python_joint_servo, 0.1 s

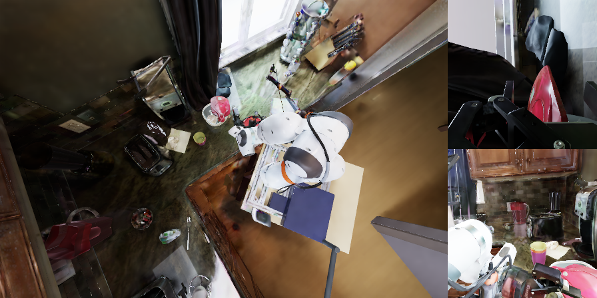R joints -41 -2 20 -164 -146 116 80, 406 -288 105, 58 -79 -19, -13 14 -98, 77. Camera 286 182 988, 8 -21 -97, -92 -38 0
arm.servo_j([-0.719, -0.037, 0.346, -2.868, -2.543, 2.020, 1.396])
arm.gripper.move(0.077)

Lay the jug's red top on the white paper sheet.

arm.servo_j([-0.711, 0.010, 0.355, -2.840, -2.534, 1.980, 1.409])
arm.gripper.move(0.066)
